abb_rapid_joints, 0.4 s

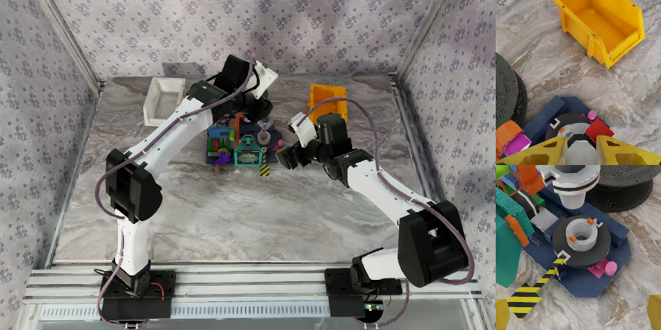R joints 20 79 48 -8 -17 -14, 352 -123 160, 60 53 -60, 67 -75 1, 79. L joints -38 115 114 -43 10 6, 427 -45 243, 47 -55 -70, -74 -68 4, 14. Camera -161 -6 947, 49 1 -87, -1 -100 -1
T_ROB_R: MoveAbsJ [20.3,78.7,48.4,-8.0,-17.2,-14.1], vmax, fine, tool0;
T_ROB_R: g_MoveTo 79.0;
T_ROB_L: MoveAbsJ [-37.8,115.4,113.7,-42.6,9.9,6.2], vmax, fine, tool0;
T_ROB_L: g_MoveTo 13.8;

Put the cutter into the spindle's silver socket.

T_ROB_R: g_MoveTo 79.6;
T_ROB_L: MoveAbsJ [-38.4,117.5,107.9,-35.7,6.8,6.4], vmax, fine, tool0;
T_ROB_L: g_MoveTo 0.0;
